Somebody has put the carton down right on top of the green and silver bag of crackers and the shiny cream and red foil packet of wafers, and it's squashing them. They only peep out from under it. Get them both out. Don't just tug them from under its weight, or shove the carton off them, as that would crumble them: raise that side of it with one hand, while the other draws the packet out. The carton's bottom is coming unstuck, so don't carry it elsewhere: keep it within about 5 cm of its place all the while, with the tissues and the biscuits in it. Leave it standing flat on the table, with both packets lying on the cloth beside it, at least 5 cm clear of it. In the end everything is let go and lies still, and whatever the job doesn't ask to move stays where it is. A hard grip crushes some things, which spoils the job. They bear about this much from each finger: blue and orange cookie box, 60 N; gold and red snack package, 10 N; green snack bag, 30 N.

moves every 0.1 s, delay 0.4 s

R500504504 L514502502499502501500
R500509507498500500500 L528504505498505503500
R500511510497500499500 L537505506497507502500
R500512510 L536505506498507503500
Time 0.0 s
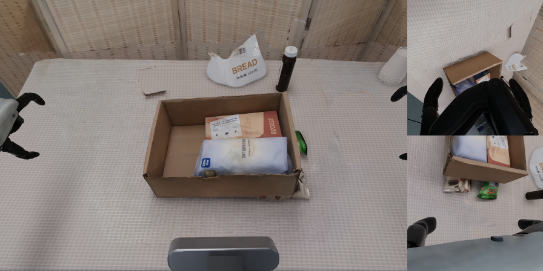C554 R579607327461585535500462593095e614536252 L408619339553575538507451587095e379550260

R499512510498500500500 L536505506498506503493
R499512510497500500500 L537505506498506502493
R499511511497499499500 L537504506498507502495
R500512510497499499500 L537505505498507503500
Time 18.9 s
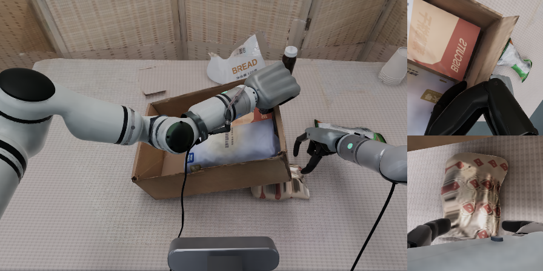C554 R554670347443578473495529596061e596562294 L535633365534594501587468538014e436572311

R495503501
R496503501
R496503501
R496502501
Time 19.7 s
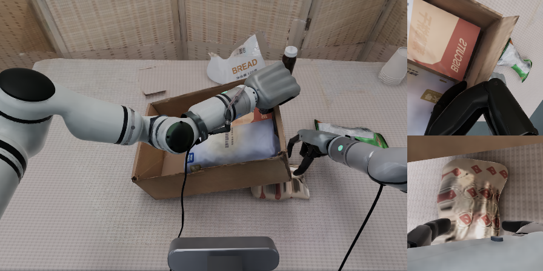C554 R549672347443578473495529596061e593564296 L535633365534594501587468538014e436572311

R496503501
R496503501
R496503501
R497503500
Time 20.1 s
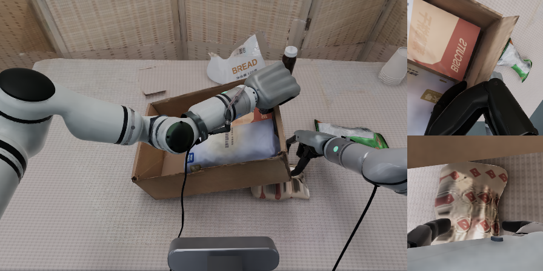C554 R547673347443578473495529596061e592565297 L535633365534594501587468538014e436572311

R498502500
R500503501
R500503501
R499503500
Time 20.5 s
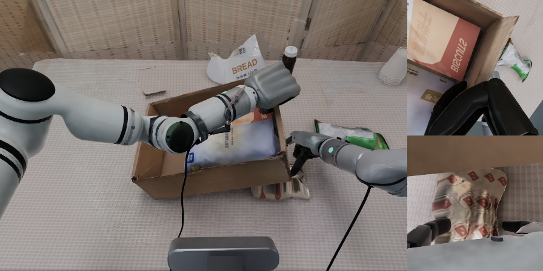C554 R545674347443578473495529595061e590566298 L535633365534594501587468538014e436572311

R499503500
R499503500
R500503501
R499503500
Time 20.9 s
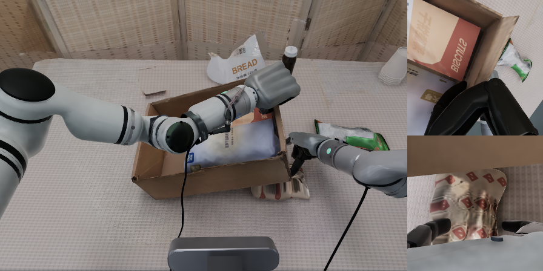C554 R545675348443578473495529596060e590567298 L535633365534594501587468538014e436572311

R499503500
R499503500
R501503501
R501503501
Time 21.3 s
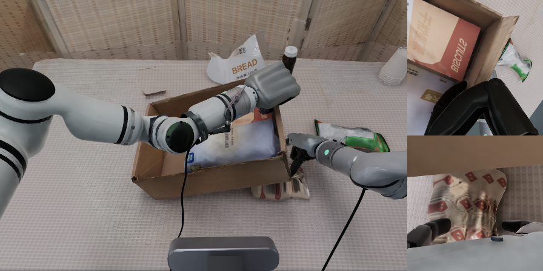C554 R544676348443578474495529596060e589569298 L535633365534594501587468538014e436572311

R500503500
R500503499
R501504499
R501503499
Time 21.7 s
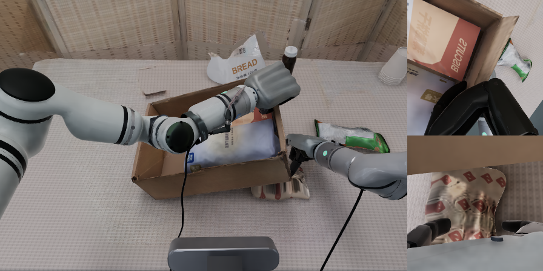C554 R544677348443578474495529596060e589570298 L535633365534594501587468538014e436572311

R500500500
hold
R500499499
hold
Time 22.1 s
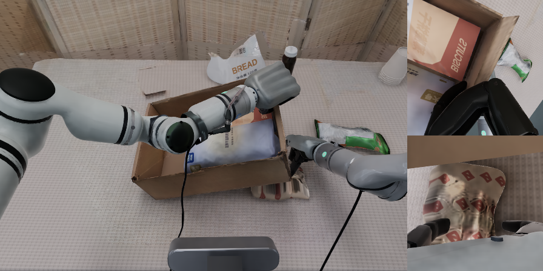C554 R544678348443578474495529596060e588570298 L535633365534594501587468538014e436572311

hold
hold
hold
hold
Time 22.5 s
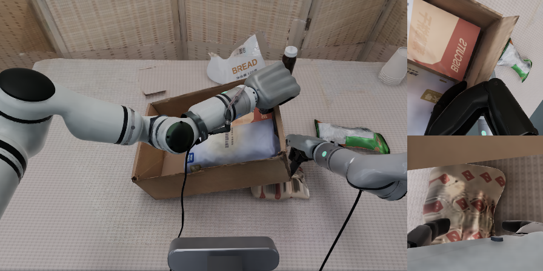C554 R544678348443578474495529596060e589570298 L535633365534594501587468538014e436572311

R500501499
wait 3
R502504492501496498500
R506505485501493495500
R511504479500490493500
R517504474500489492500
R520503473500488492500
R521503473500488492500
R523502476500488492500
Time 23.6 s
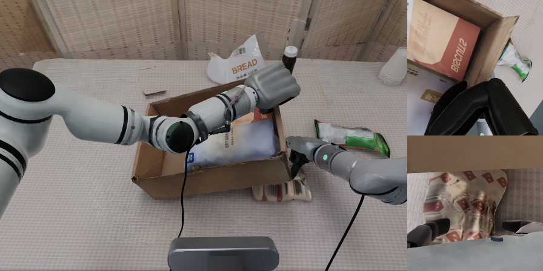C554 R545678345450582471489527596060e590569297 L535633365534594501587468538014e436572311

R524502478500488494500
R527502480500489495500
R527502482501489495500
R529502485501489496500
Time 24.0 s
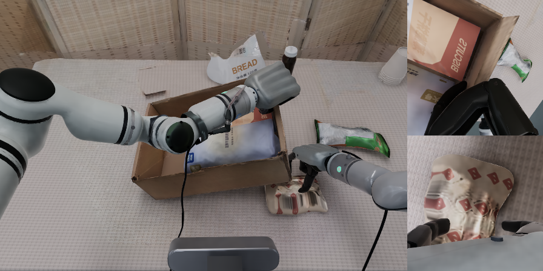C554 R552678337463587467477526594060e594567295 L535633365534594501587468538014e436572311

R529503487501489497500
R531503488501489497500
R532502488500489497500
R535502489500489496500
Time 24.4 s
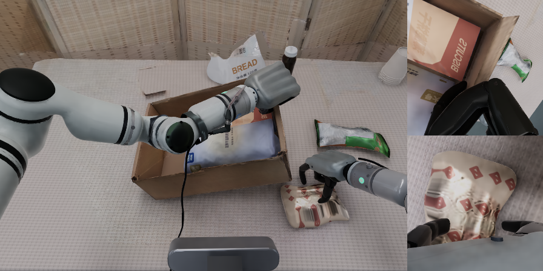C554 R563678329473589463463526589060e601564288 L535633365534594501587468538014e436572311

R532502490500490497500
R521501493500493498500
R517501495501494498500
R516501495501495499500
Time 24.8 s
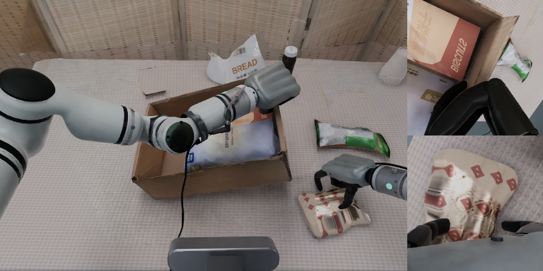C554 R574678325480590460452526584060e605563285 L535633365534594501587468538014e436572311

R517502495500496499500
R512502496500496499500
R510502496500496499500
R509501496
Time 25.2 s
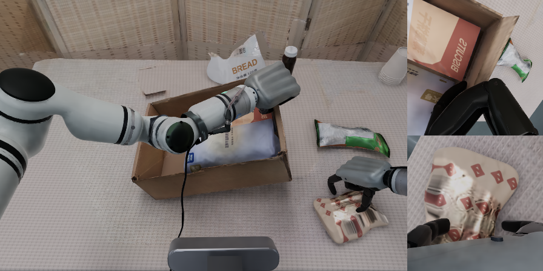C554 R582678323485590460445526579060e605564284 L535633365534594501587468538014e436572311

R509501496500498499500
R509501496500498499500
R509502497500498499500
R508502497500498499500
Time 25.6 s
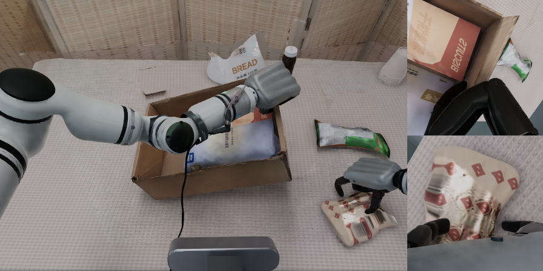C554 R586678322487590459442526577060e605565284 L535633365534594501587468538014e436572311

R506501498
R504501498
R502502498
R502502498
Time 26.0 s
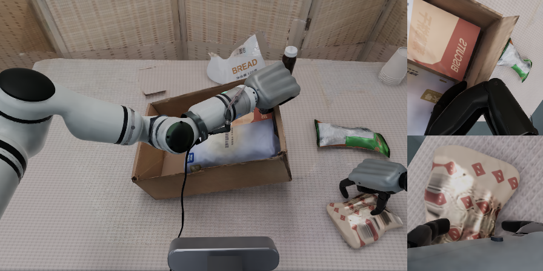C554 R588678322488591459440526576060e605566284 L535633365534594501587468538014e436572311

R500500500
hold
hold
hold
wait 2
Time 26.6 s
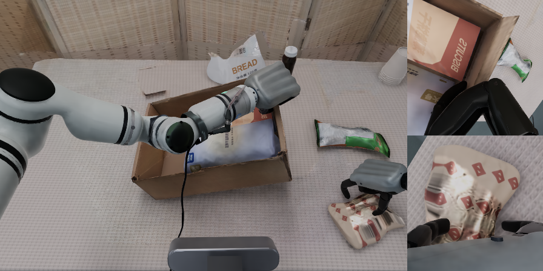C554 R589678321489591459440527575060e605566284 L535633365534594501587468538014e436572311

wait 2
R500494500 L504507500500500502491
R500487500 L509515500500500505491
R501480501502501501510 L513522498499500507491
R502477500502502502510 L514524497499500508491
R503473500503504503513 L513525497499500508491
R504470500504504503513 L513526497499500508491
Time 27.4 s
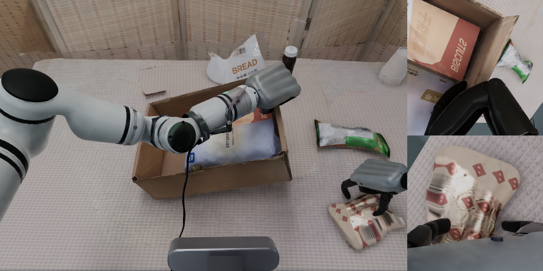C554 R589676321489590459440527575060e606563283 L536635365531595502588471538014e440573311

R505469500505505504515 L511525497499500508491
R505470501505506504511 L510524497499500508491
R505471500505506504513 L508521497499501506491
R504474501505505504510 L507518497499501505491
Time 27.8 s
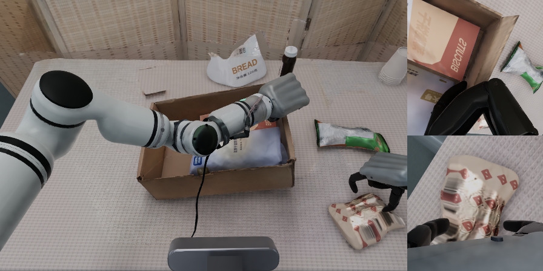C554 R591666320486592462442523578068e607555281 L541644365520598502590481538014e450574310

R504481501504504503507 L505514497499500504491
R503484501504503502510 L503511497499500503491
R502486501503503502509 L503508498
R501487502503503502506 L502508498499500502491
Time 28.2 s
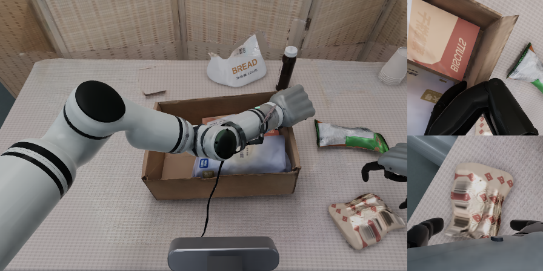C554 R593656320480593468447517583080e609548276 L544651365512599502592488538014e457575309

R501489502503502502500 L502507498
R501491501 L502506498499500502491
R501493502 L501504498
R500496501 L501505498
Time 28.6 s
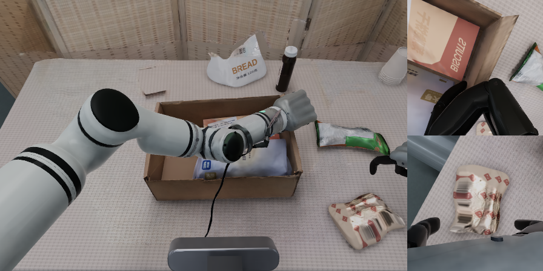C554 R595649320476593474451512586087e610544273 L546655365508600502592492538014e461577307

R499497501 L502507498500500502491
R499498501 L502508498e510500496
R499498501 L502506498
R499498501 L501503498
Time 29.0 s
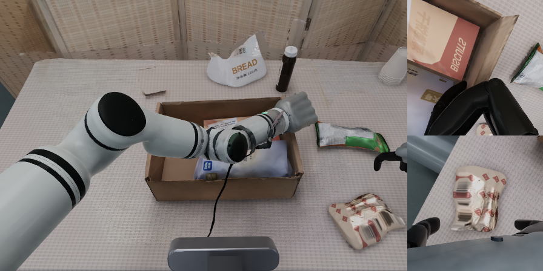C554 R595647320475593475452510587087e610543272 L546656365506600502592494538014e464577306

R499498501 L500501498
hold
hold
hold
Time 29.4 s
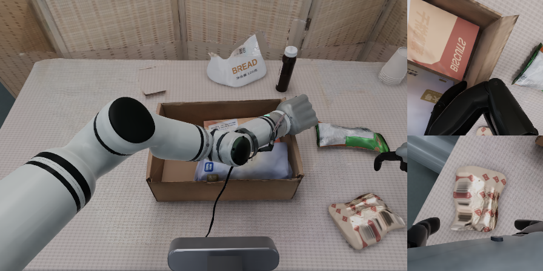C554 R595647320475593475452510587087e610543272 L547658365505600502592495539014e466578305

hold
L500502500499500501491
L500504500
L501504500
L501505499500501502491
L501505499
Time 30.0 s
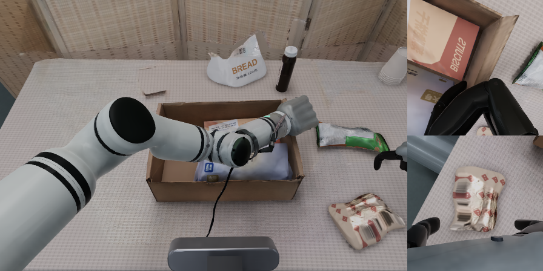C554 R595647320474594475452510587087e610543272 L547659365504600501592496538014e466578305

L501505499
L501504500499500501491
L501504500
L501503499499500501538
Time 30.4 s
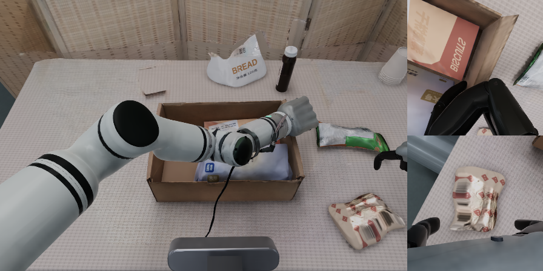C554 R595647320474593475452510587087e610543272 L547660365503600501592497538014e467579304

L500502498500500500538
L500500498500500500524
L499499499500501501506
L500496500501501501506
